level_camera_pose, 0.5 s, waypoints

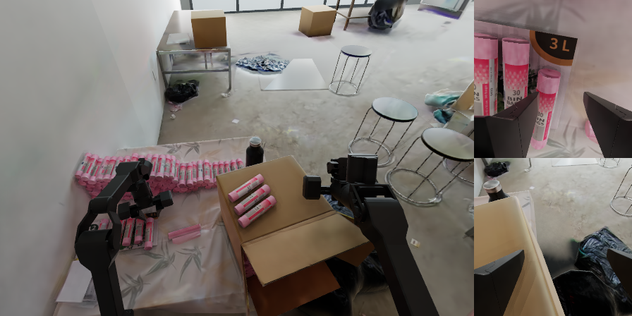R 265 523 418, 2 60 80, 100 1 -3, 86. L -341 764 448, 1 100 -9, 93 3 36, 44. Camera 819, -1 71 71, 100 1 0
R566631355502560580600501497086 L415691362501600491593503536044

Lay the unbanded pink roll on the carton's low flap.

L429691360498600493559507580044
